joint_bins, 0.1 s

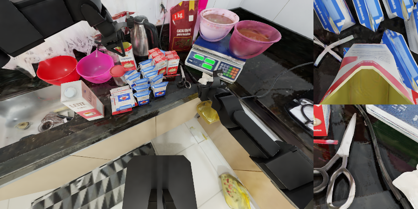R joints -6 32 29 -109 -25 -23 34, 566 -210 96, 90 15 -41, 18 -98 6, 51. L joints 82 -35 -82 64 73 -53 -63, 667 175 213, 14 -30 -94, -99 -13 -10, 43. Torso joints 13. Base. Camera 218 25 503, 50 0 -87, -1 -100 0

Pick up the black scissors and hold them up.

128 128 128 128 128 128 128 132 132 126 125 114 133 116 123 105 128 128 128 128
